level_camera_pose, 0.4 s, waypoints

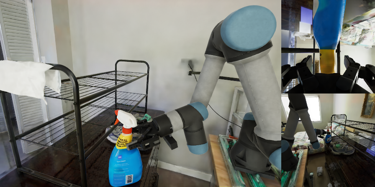R -30 279 414, -92 31 -25, 26 0 -96, 68. Camera 447, 1 26 96, 100 -5 0
R492570353408531475526500404068

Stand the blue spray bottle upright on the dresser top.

R506561357408531475526500404080
